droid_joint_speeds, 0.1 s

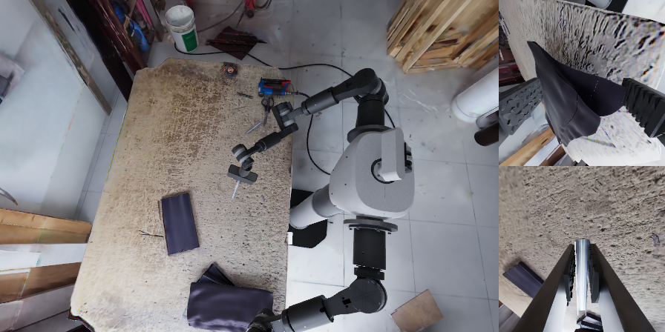R joints -44 100 47 -73 20 103 146, 523 -11 136, 18 5 -98, -97 17 -16, 12. L joints -148 -60 -23 -76 59 122 -92, 235 691 84, 36 -59 -72, -28 67 -69, 80. Camera 419 311 1436, 5 -30 -95, -99 -16 0

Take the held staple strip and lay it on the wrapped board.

[0.00, 0.00, 0.00, 0.00, 0.00, 0.00, 0.00, 1.00, 0.00, -0.53, 0.98, -0.02, -0.57, 0.12, -0.15, 0.00]
